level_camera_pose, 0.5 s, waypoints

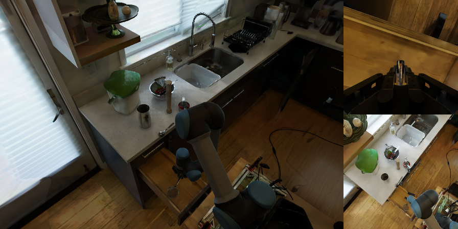R 63 1312 654, 0 100 0, 88 0 -47, 16. Camera 1079, 0 73 69, 100 0 0
R516828413500600500588500453016

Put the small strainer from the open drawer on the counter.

R498780417500600500600500510000
